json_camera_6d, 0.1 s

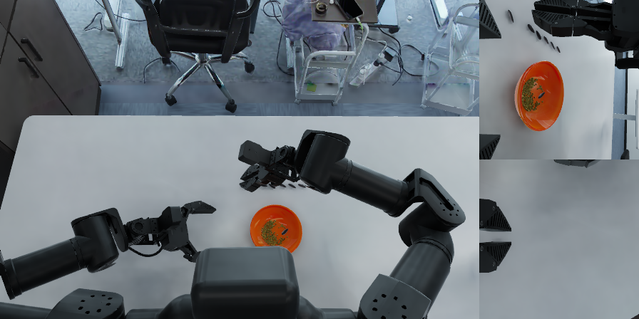R 18 66 1138, -48 29 82, 18 -89 42, 14. L -46 196 1072, 84 4 53, 21 89 -40, 108. Camera 1150, 0 -41 -91
{"right": {"position": [0.018, 0.066, 1.138], "rotation": [-0.856, -0.354, -0.375, 0.182, -0.888, 0.423], "gripper": 0.014}, "left": {"position": [-0.046, 0.196, 1.072], "rotation": [0.492, -0.451, -0.745, 0.212, 0.892, -0.399], "gripper": 0.108}}

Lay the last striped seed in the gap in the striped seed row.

{"right": {"position": [0.054, 0.101, 1.120], "rotation": [-0.874, -0.173, -0.454, -0.035, -0.910, 0.414], "gripper": 0.013}, "left": {"position": [-0.046, 0.197, 1.072], "rotation": [0.493, -0.451, -0.744, 0.213, 0.892, -0.400], "gripper": 0.107}}
